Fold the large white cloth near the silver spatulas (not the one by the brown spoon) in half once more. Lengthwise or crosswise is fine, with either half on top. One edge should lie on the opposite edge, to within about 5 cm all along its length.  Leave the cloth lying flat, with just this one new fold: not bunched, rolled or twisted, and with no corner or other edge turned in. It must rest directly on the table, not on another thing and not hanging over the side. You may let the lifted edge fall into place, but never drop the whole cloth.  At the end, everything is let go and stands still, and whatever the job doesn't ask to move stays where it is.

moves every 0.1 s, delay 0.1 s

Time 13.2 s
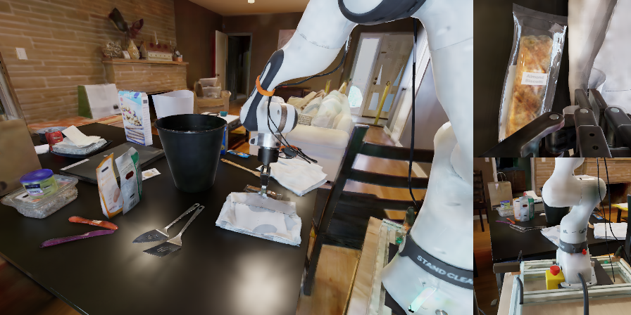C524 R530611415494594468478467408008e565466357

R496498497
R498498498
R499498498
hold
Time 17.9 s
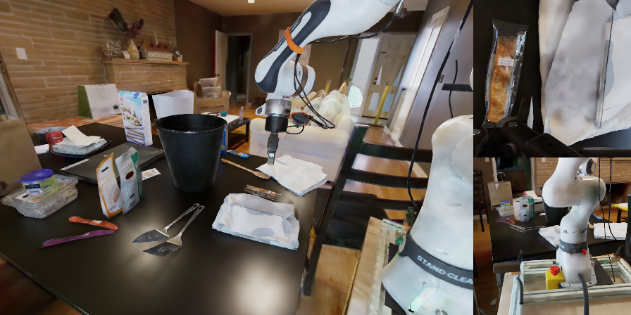C524 R534581413493594467479466408090e586453348

hold
hold
hold
hold
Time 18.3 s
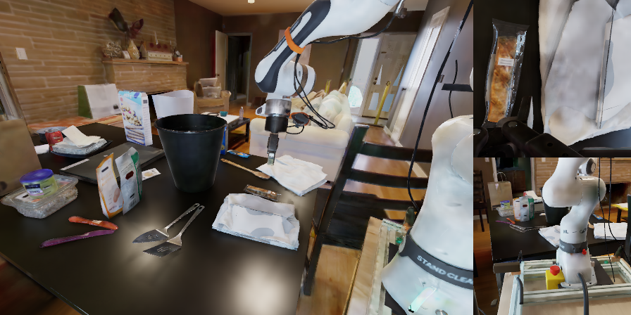C524 R534581413493594467479466408090e586453348

hold
hold
hold
hold
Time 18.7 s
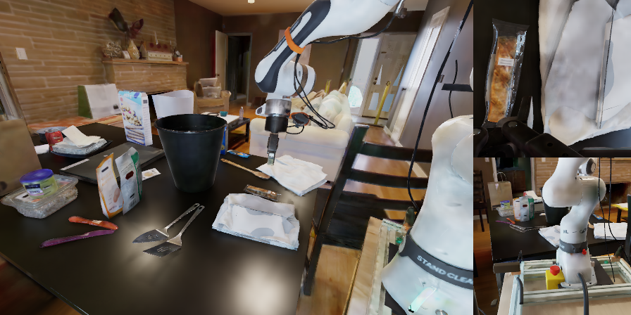C524 R534581413493594467479466408090e586453348

hold
hold
hold
hold
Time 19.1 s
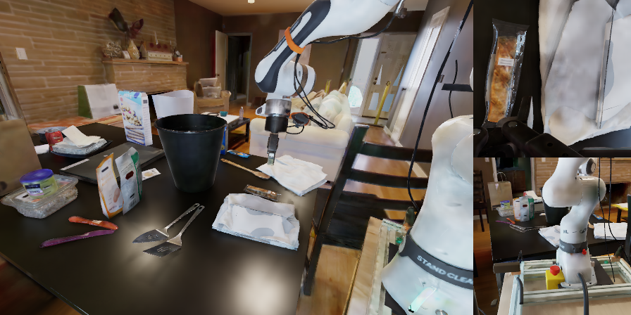C524 R534581413493594467479466408090e586453348

done
